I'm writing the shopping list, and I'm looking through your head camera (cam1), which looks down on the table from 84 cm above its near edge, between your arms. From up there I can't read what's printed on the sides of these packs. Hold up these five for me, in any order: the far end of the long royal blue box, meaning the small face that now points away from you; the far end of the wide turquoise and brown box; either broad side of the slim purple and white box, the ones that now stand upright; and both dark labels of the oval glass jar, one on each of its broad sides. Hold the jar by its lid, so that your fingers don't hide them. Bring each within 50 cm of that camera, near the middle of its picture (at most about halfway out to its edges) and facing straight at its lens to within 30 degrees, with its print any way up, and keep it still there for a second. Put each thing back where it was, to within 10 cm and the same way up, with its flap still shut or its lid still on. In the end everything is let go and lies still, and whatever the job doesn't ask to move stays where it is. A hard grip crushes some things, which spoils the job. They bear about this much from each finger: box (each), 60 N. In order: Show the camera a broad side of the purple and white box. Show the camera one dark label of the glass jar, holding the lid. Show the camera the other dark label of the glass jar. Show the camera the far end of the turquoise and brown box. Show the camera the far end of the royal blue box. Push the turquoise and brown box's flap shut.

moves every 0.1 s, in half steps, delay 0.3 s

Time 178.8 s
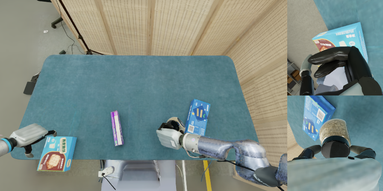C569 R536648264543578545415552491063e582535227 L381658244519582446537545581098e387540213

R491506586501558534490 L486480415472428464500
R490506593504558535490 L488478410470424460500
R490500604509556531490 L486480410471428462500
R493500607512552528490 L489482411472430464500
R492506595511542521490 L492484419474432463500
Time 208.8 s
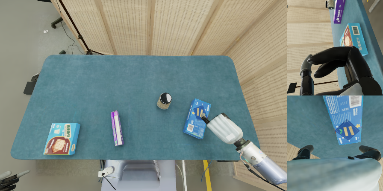C569 R586643271531587539421500562097e610553201 L369653217563519576488598485097e378567202

hold
hold
hold
hold
hold
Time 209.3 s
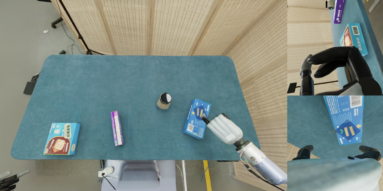C569 R586643270531587539421501562097e610553201 L369653217563519576488598485097e378567202

hold
hold
hold
hold
hold
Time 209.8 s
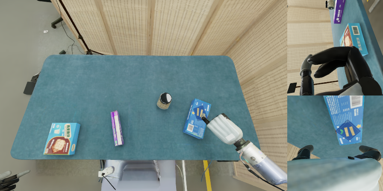C569 R586643270531587539421501562097e610553201 L369653217563519576488598485097e378567202

hold
hold
hold
hold
hold
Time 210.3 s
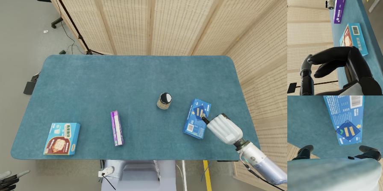C569 R586643270531587539421501562097e610553201 L369653217563519576488598485097e378567202

done
